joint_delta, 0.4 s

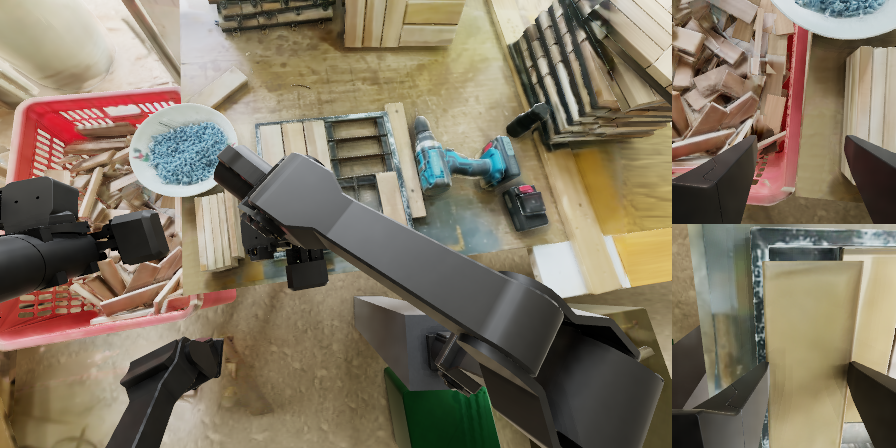R joints 52 107 82 -62 2 -47, 223 47 71, 5 1 -100, 99 15 5, 40. L joints 26 60 54 -66 4 11, 197 313 146, 32 7 -94, 24 -97 0, 50. Camera 134 19 537, 23 -7 -97, -1 -100 7

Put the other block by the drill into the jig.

R509520522500504505489 L500500500500500500501
